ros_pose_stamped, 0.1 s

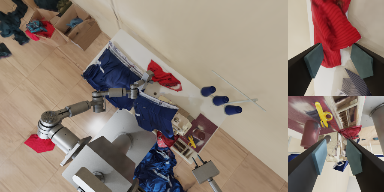R 357 -476 149, 31 70 -65, -92 40 -1, 34. L 641 166 32, 61 -11 -78, -79 -10 -61, 50. Camera 369 26 1308, 9 7 -99, 63 -78 0
right_pose: {position: {x: 0.3575, y: -0.4756, z: 0.1490}, orientation: {x: -0.497, y: 0.759, z: 0.227, w: 0.354}}
right_gripper: {position: 0.0340}
left_pose: {position: {x: 0.6412, y: 0.1660, z: 0.0322}, orientation: {x: -0.689, y: 0.645, z: -0.277, w: 0.181}}
left_gripper: {position: 0.0501}

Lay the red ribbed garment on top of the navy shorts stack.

right_gripper: {position: 0.0332}
left_pose: {position: {x: 0.6423, y: 0.1661, z: 0.0289}, orientation: {x: -0.689, y: 0.645, z: -0.277, w: 0.181}}
left_gripper: {position: 0.0401}
